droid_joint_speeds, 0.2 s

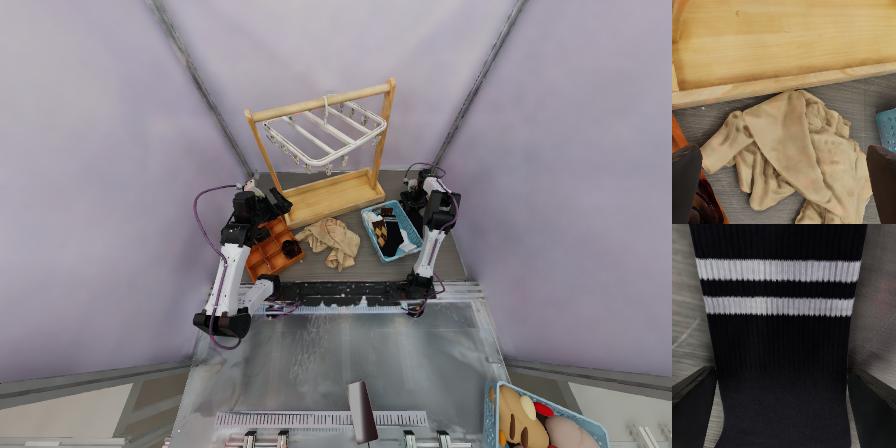R joints -12 129 100 -49 -7 -27, 436 -389 16, 21 9 -97, 27 -96 -3, 72. L joints -5 50 62 -41 5 -30, 272 245 298, 86 -18 -49, 9 -88 48, 88. Camera -188 4 950, 50 2 -86, -1 -100 -3

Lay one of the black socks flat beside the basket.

[-0.03, -0.03, -0.05, -0.04, 0.00, 0.00, 0.24, 0.00, 0.00, 0.00, 0.00, 0.00, 0.00, 0.00]
